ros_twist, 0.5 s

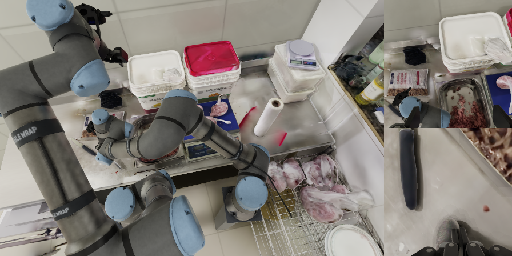R 372 444 26, -6 23 -97, 75 -63 -20, 7. L 380 223 631, 47 2 -88, 0 -100 -2, 87. Camera -167 -18 1122, 50 -3 -87, -8 -100 -1

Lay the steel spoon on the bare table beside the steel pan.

right_twist: {linear: {x: 0.000, y: 0.000, z: -0.006}, angular: {x: 0.00, y: 0.00, z: 0.00}}
right_gripper: {position: 0.000}
left_twist: {linear: {x: 0.000, y: 0.000, z: 0.000}, angular: {x: 0.00, y: 0.00, z: 0.00}}
left_gripper: {position: 0.088}
